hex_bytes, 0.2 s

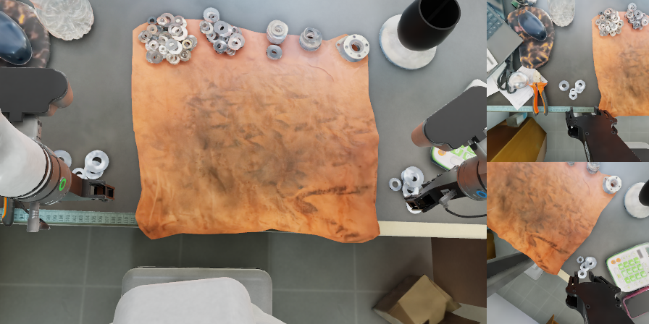R 351 640 89, 0 100 -1, 81 0 59, 33. L -169 626 78, -1 100 0, 100 1 2, 62. Camera 698, 10 97 21, 99 -10 0

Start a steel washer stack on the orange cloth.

8657FD8417F18066317CD800800800800800800000
